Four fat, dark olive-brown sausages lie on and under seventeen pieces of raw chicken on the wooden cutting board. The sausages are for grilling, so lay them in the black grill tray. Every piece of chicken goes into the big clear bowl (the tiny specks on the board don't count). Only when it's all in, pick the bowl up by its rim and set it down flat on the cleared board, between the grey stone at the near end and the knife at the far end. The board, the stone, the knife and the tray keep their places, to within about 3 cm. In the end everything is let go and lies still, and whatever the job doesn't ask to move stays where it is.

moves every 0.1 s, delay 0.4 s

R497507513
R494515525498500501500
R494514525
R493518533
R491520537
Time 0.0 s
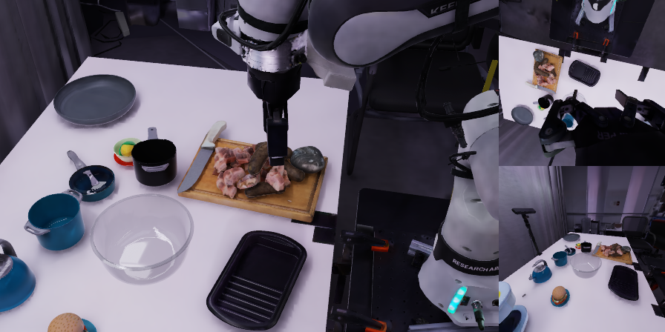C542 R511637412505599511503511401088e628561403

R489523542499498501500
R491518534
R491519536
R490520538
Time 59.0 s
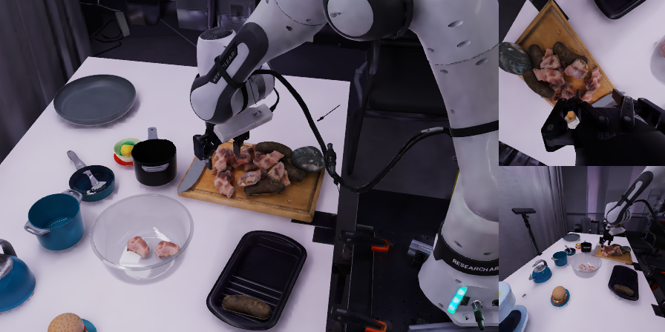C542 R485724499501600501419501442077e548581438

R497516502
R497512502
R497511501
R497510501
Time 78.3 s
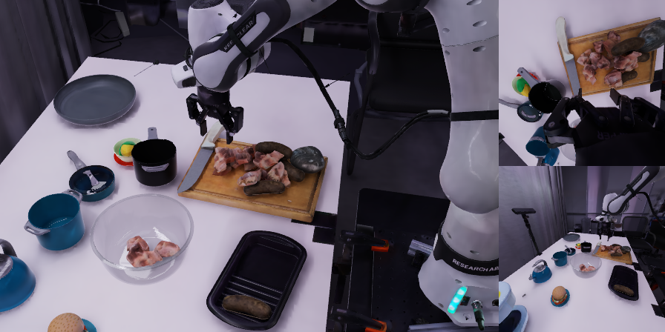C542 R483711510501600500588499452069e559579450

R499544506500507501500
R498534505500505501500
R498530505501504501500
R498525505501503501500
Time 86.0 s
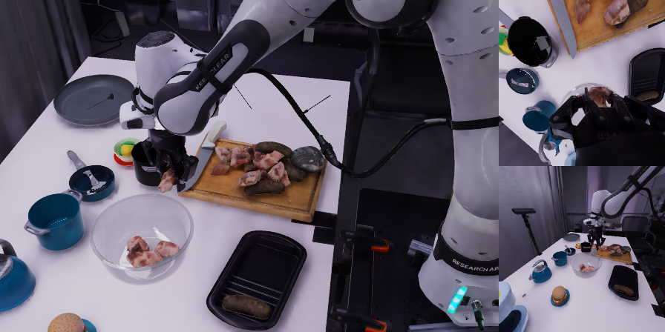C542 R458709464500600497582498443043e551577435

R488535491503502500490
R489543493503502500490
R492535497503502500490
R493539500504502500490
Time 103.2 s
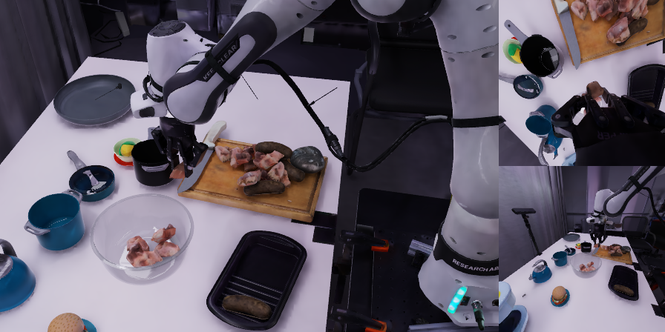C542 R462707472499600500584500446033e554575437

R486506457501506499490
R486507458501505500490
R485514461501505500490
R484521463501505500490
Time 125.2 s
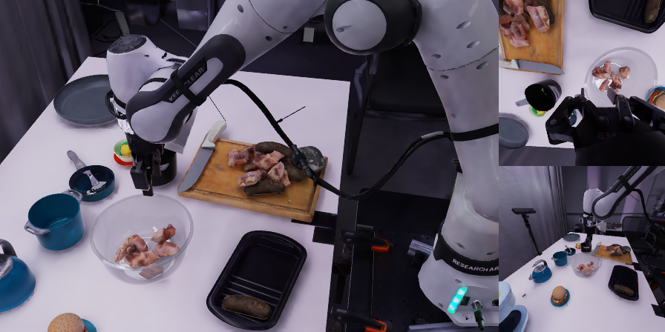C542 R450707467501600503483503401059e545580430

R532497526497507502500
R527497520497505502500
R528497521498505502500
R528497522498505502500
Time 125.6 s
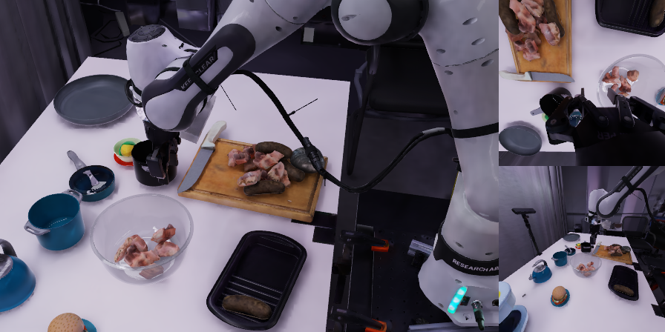C542 R458706475501600502475503403059e548578432

R531497526497506502500
R526498520497505502500
R527497522497505502500
R528497523498505502500
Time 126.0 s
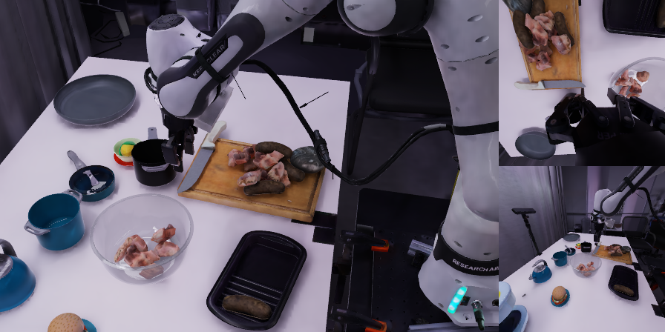C542 R465706485501600503468503405059e552576434

R529497524498505502500
R524498519498504502500
R522498517497503502500
R518499513497503502500
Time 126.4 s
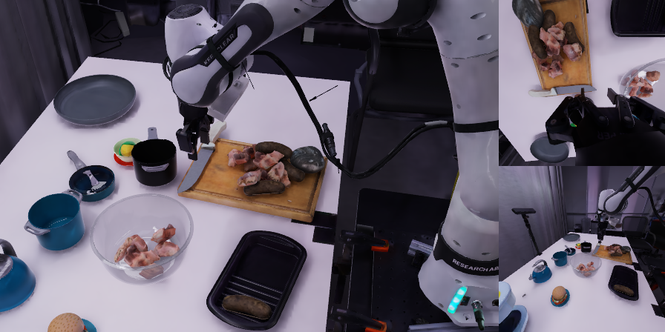C542 R473705494502600502460503408059e555575436

R516499511497502502500
R515500509498502502500
R513500507498501502500
R511500504498500502500
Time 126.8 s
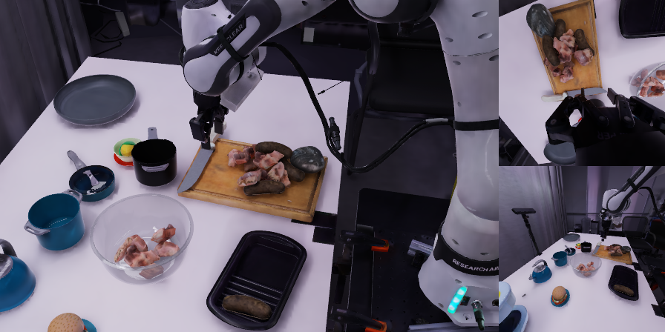C542 R480704501502600502455503411059e557574437

R509499503497500502500
R508499502497500502500
R508499502497500502500
R508500502498500502500
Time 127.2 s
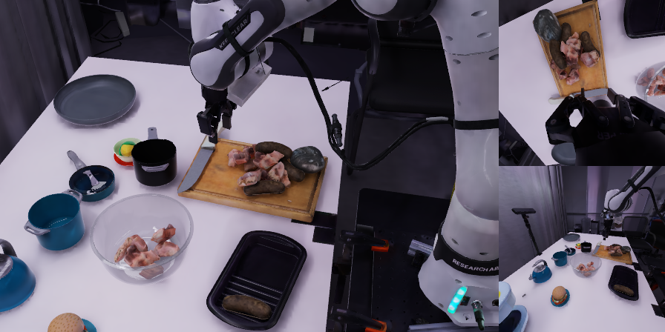C542 R484704506502600502451503413059e558574439

R507500500498499502500
R505500498497498502500
R503500496497498502500
R502500496497498502500
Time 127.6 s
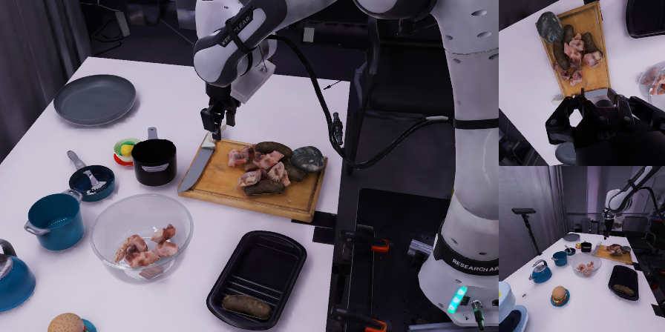C542 R486703508502600502450503414059e558573439

R502500495498498502500
R502500495498498502500
R502500496498498502500
R501500497
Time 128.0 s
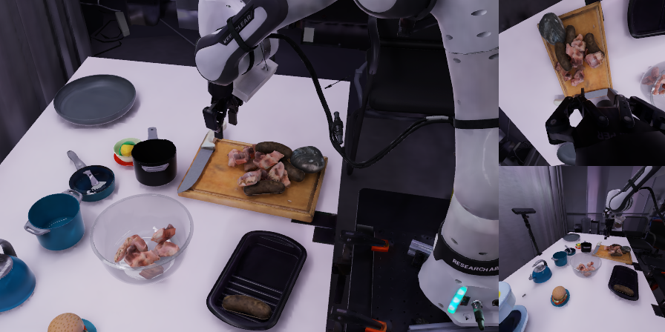C542 R487703509502600502449503414059e559573439

R500500498
R499500498
R498501498
R498501499
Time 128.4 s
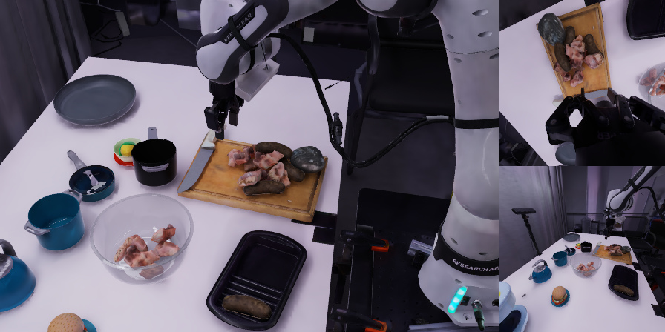C542 R487703508500600500451500413059e559573439

hold
hold
hold
hold
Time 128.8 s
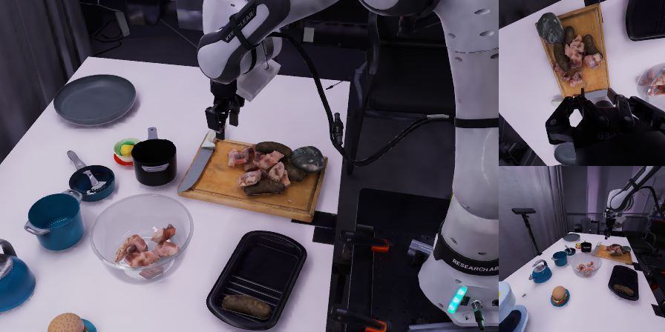C542 R487703507500600500451500413059e560573439

R507510509500504500500
R515520517500508500500
R520532522500511499500
R522541526500513499500
R515535520500510499500
R509539515501511498500
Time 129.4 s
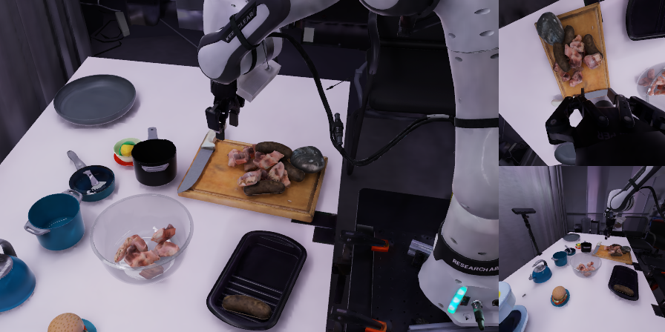C542 R488704508499600500449499414059e560573440

R504543512501512498500
R500534509501510498500
R498540508501508499500
R496544508501506499500
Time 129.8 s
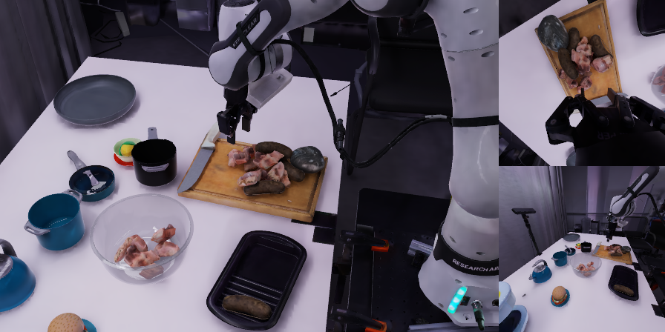C542 R495714514499600499441499419059e558576444

R495536508501505499500
R494534507501503499500
R493531507
R494526506
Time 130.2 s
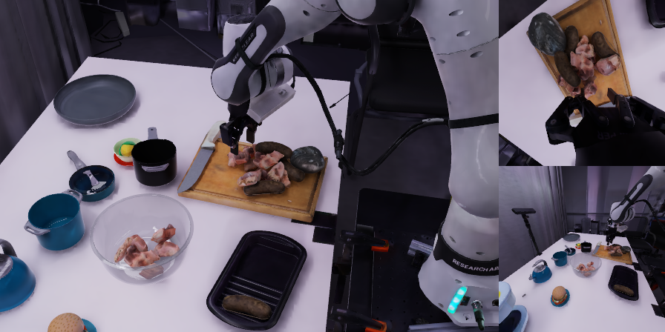C542 R496723514499600499436499423059e555581447

R495522506
R495516506
R495511506
R495508505
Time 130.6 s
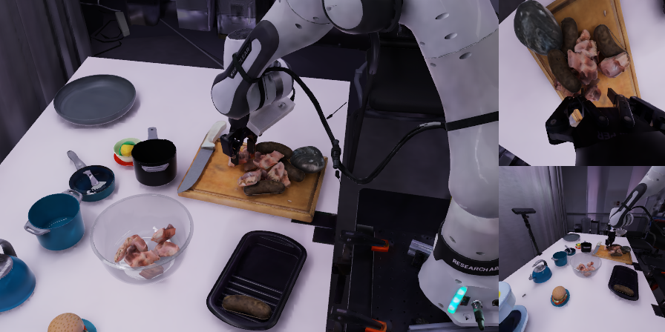C542 R496731515499600500435500424059e551585450

R495507505
R495506504500502499460
R497505502500502499460
R498503501500501499460
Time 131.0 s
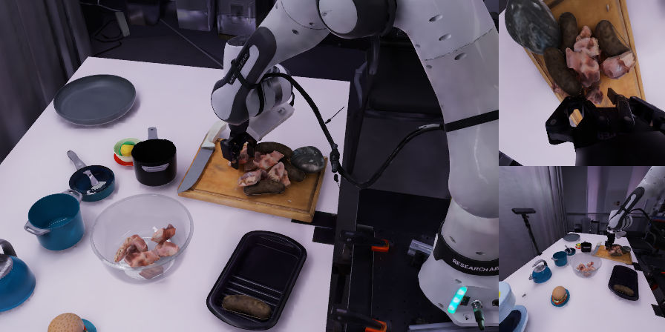C542 R496734515499600500435500424059e550587451

R500501499499500499460
R501500498499500499463
R502500497499500499466
R502500497499500499466
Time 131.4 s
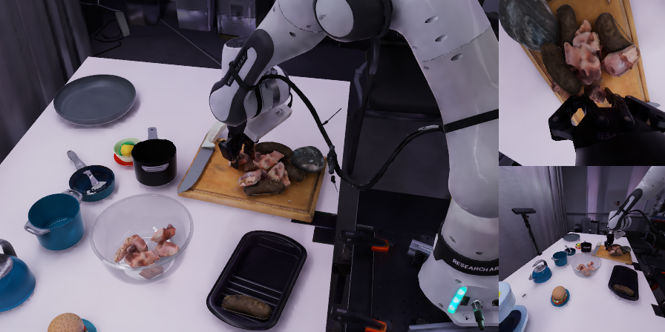C542 R495735517499600501433500426038e549589452

R502500497499500499466
R502500498
R502500498
hold
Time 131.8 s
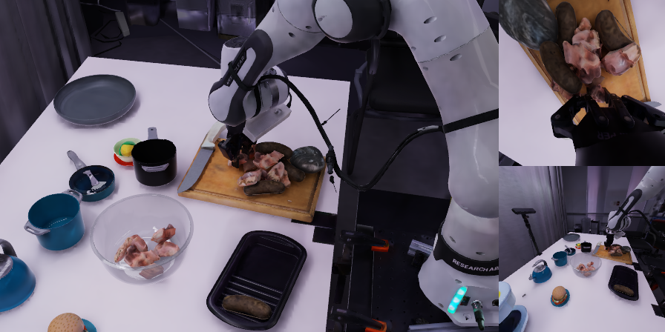C542 R495735517499600500433500426034e549589452

hold
R501492499
R501485499
R501469500
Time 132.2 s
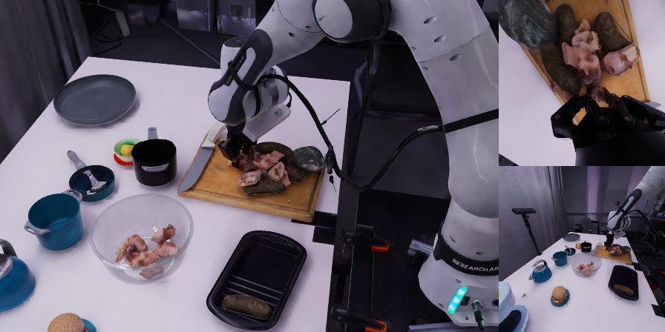C542 R495735516500600500433500426034e549589452

R501453500
R497433496
R495420490
R487420474
R481427460
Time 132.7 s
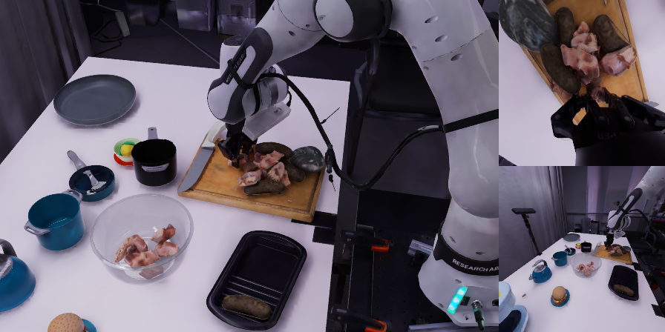C542 R494732516500600498433499426034e550587450

R488450465
R498471476
R508487491
R512495501
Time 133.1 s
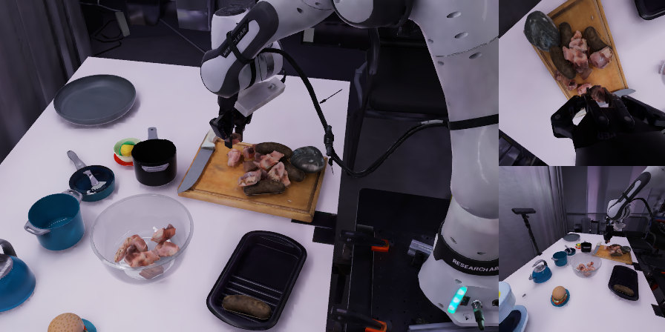C542 R488712512500600498433499426034e555579444

R511496503
R508495503
R504494501
R502494500
